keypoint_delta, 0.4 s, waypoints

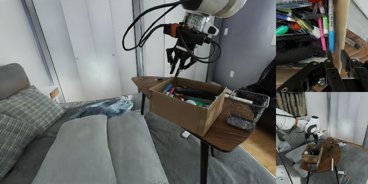R 149 180 558, -27 96 11, -73 -28 62, 21. Camera 332, -3 43 90, 100 6 0

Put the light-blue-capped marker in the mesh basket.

R486565503504501497497499502
